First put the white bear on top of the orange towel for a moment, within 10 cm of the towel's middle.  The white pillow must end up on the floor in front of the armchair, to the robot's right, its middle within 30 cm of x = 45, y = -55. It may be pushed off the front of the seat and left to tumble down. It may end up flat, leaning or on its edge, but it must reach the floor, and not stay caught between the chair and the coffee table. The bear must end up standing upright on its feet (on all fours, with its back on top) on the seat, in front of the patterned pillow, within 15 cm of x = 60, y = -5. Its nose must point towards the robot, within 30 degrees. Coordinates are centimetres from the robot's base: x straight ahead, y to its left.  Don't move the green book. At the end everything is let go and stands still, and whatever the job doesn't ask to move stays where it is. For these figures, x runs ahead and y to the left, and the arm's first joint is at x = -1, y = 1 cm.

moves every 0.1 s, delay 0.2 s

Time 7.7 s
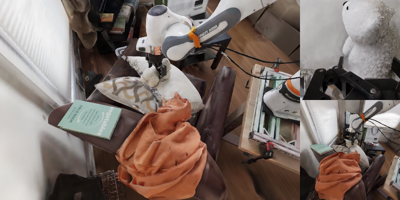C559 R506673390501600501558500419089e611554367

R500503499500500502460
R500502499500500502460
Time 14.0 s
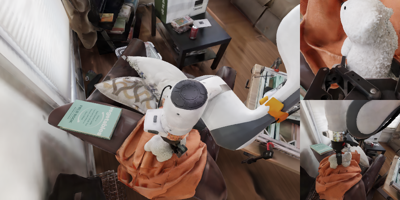C559 R516659292497600499560502420085e620547338

R499503498
hold
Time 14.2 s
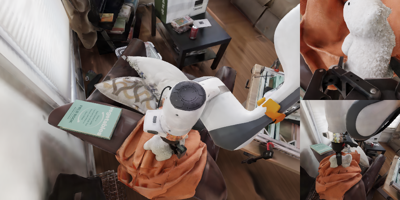C559 R516661292496600499559502419089e619548338

hold
hold
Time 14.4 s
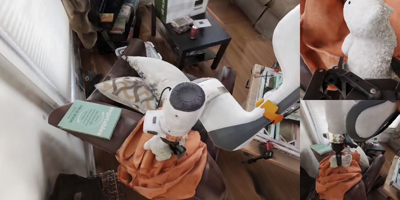C559 R516661292496600499559502419089e619548338

hold
hold
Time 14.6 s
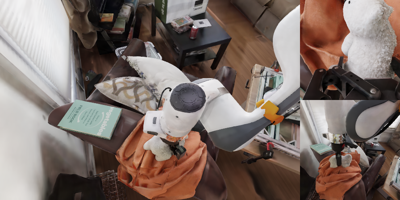C559 R516661291496600499559502419089e619548337

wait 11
R501483501
R501468501
R501446501
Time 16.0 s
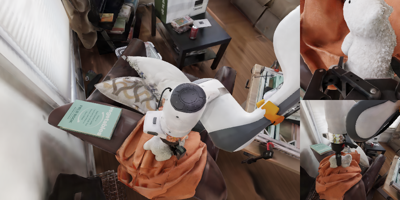C559 R515661291496600499559502419089e619548337

R503430502
R500432512
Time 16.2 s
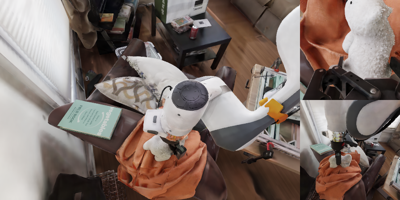C559 R515659291495600499559503419089e620547337

R498441521
R492468545499499497500
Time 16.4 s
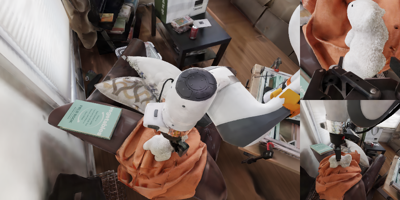C559 R515647292493600500559504419089e624544338

R486490564498498496500
R482507579498497495500
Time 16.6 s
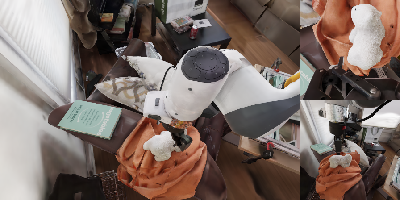C559 R515638294493600501558505419089e626541340

R481516585497497494500
R482518584497497494500
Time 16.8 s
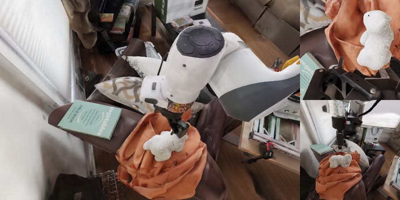C559 R512634306493600502558506419089e627540343

R481519581497497495500
R480519578497497495500
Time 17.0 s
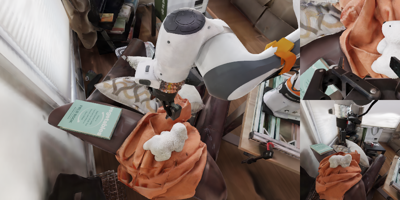C559 R508635321494600503558506419089e626540346

R477518577497497496500
R474517577496497496500
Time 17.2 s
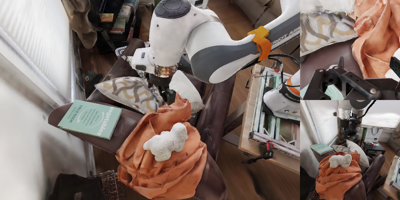C559 R507637331495600503559505419089e625541349

R472517578496496496500
R474515566496496496500
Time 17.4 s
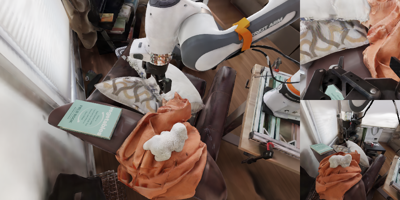C559 R504640348497600504559505419089e622542353

R475514555496497497500
R480511529496497497500
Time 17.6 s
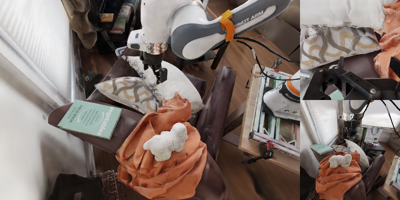C559 R501641361498600504560505420089e619545357

R485508509495497498500
R489506496495497498500
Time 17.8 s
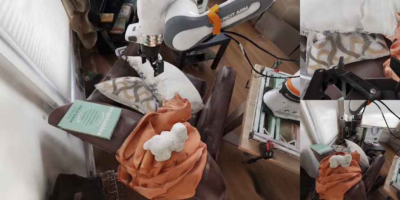C559 R499643371498600504560504420089e617547360

R492504492496498498500
R493504493496498498500
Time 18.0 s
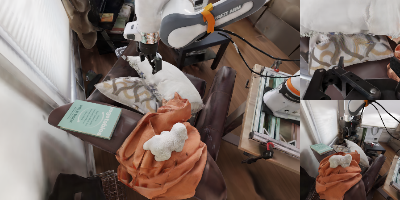C559 R497644374499600504560504420089e615549361

R494504494496498498500
R493504496496498499500
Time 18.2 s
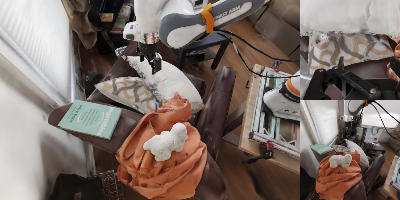C559 R497644373499600504560503420089e615549361

R494503498
R496501500
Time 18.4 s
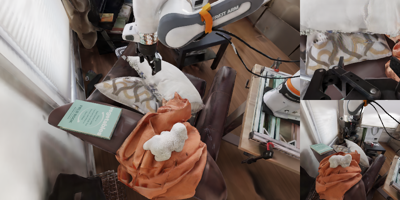C559 R497644372500600502561501421089e614550361

R498499501
R500498501
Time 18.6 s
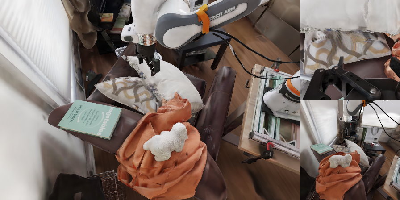C559 R496645372500600501562500421089e613551361

R501498501
R502498500
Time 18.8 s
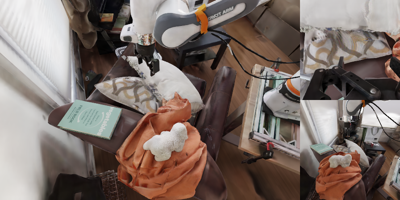C559 R495645372500600500562500422089e612552361

R502499500
R502499499
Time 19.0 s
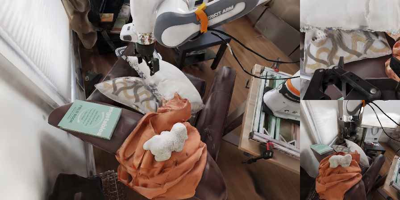C559 R495645372500600500562500422089e612552362

R502499499
R502499500
R502499500
R502499500
R502516500
R502532500
R501557500
R498576501
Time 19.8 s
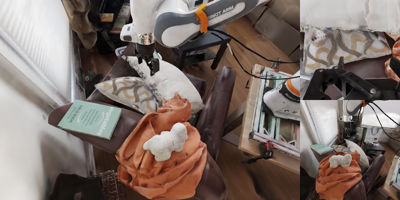C559 R495646372501600500562499422089e612552362

R497586501
R496589501
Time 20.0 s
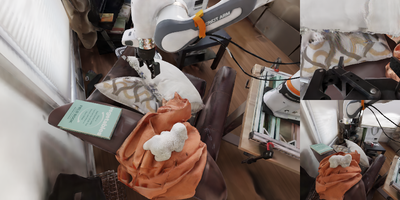C559 R496653372502600499562499422089e611553362

R495574500
R494559500
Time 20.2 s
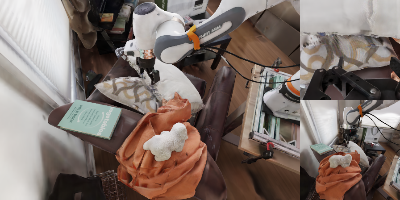C559 R497662372502600499562498421089e609556362

R494541500
R493529500
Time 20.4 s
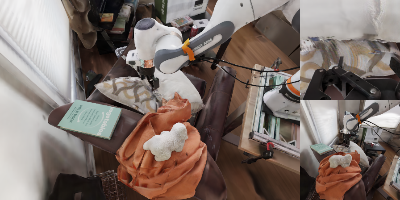C559 R497677372502600499562498421089e605562363

R498519507503499502500
R502513513504499501500
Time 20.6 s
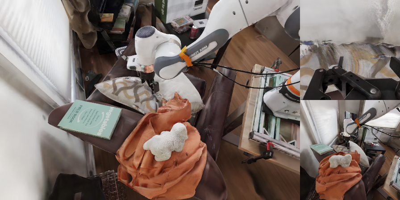C559 R497684372502600499562498421089e603565363

R510512523506498499500
R517513532508497498500
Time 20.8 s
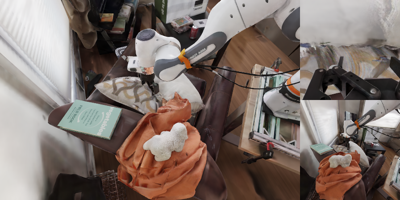C559 R497686372503600499562498421089e602566363

R524516535510494497500
R530518535511492496500
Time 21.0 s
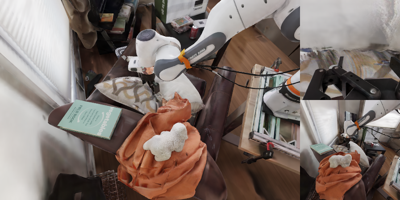C559 R498687374503600500561498421089e602566363

R539521533511489494500
R546522532512488493500
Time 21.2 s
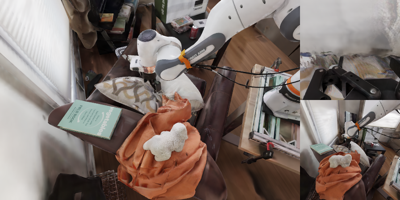C559 R501689379505600504563500422089e602566364

R550522531512487492500
R551520530513486492500
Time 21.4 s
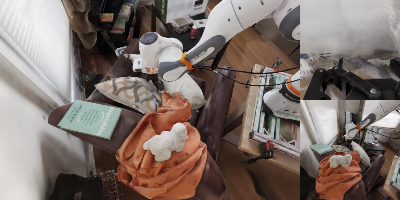C559 R506693383508599508566501425089e602566364

R551518529513485492500
R551517529513485492500
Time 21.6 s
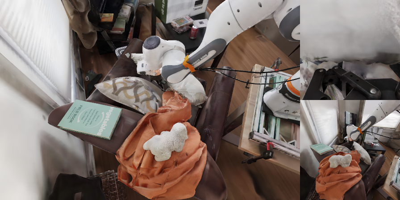C559 R512697387512598513570501429089e603565364

R549515531512486492500
R547513533512486492500
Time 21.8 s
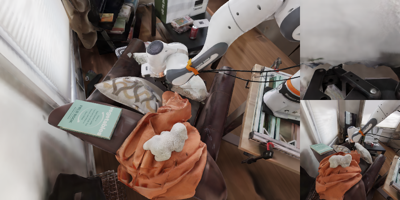C559 R519701391516597520575501433089e603565363

R543509537509488494500
R539506539506490497500
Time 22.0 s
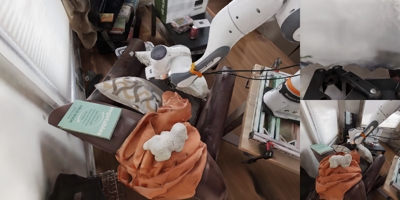C559 R526704396519595526579501438089e603565362

R534502544504492499500
R531498547502494500500
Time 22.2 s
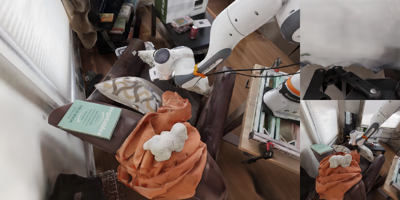C559 R532706401521593530582500442089e603564362

R528495549501495501500
R526494550501495501500
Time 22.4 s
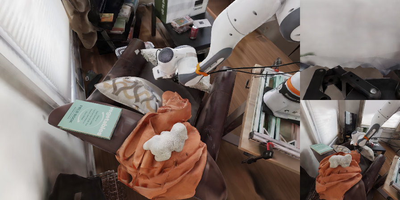C559 R536708407522592532583500444089e603564363

R525494550501495501500
R524494549501494501500
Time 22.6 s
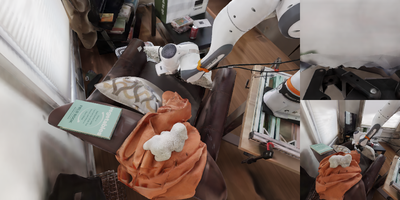C559 R539708413522592533583500445089e604563365

R523495547501494501500
R523495546500494502500
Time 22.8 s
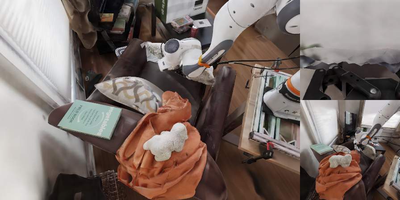C559 R543708421522592533584500446089e605563369

R522496545500495502500
R522496545500495501500
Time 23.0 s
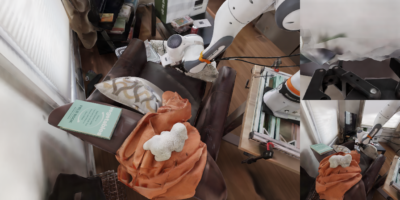C559 R547707431522592533585499447089e606562373

R522496545501495501500
R521496545501494501500
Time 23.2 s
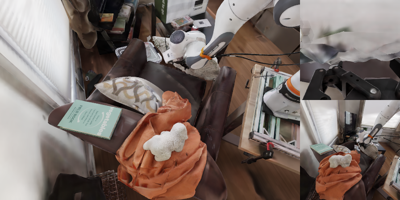C559 R550707439521592533585499448089e607562376

R517498538501494501500
R514499532500495501500
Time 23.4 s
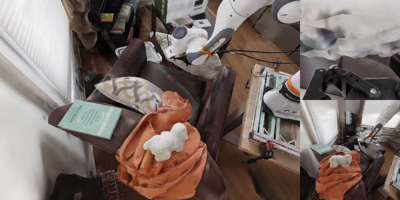C559 R554707446521592533586499449089e608562380

R507500518501496501500
R501501508501496502500
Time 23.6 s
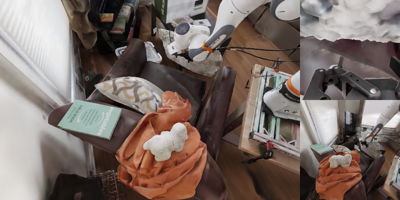C559 R557706453521592533586499450089e609562383

R496501501501496502500
R495501499501496501500
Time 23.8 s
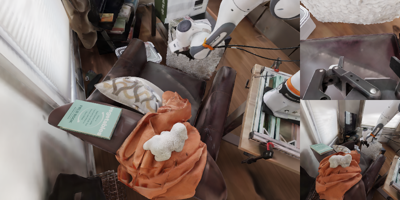C559 R559706456521592533586498450089e610562384

R496501499501496501500
R496501499501497501500
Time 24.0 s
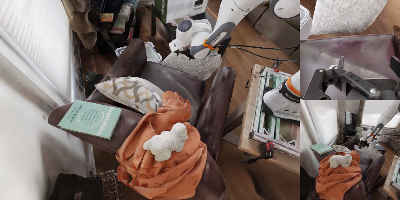C559 R559706456520592533587499450089e610562385

R497502498501497501500
R499502498
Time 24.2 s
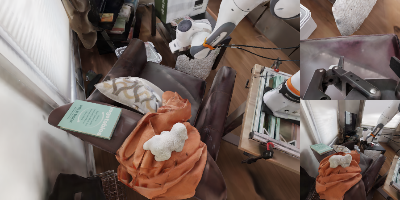C559 R559706456520592534587499451089e610562385

R500502498
hold
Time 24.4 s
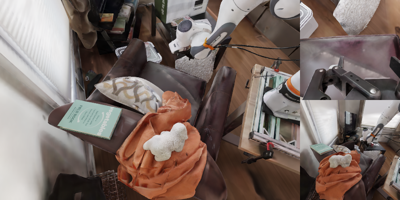C559 R558706456519592534588500453089e610562385

hold
hold
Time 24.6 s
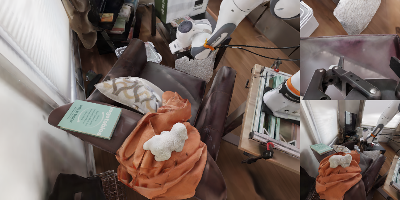C559 R558706456518592534589500454089e610562385

hold
R498485489
R495470476
R492447458
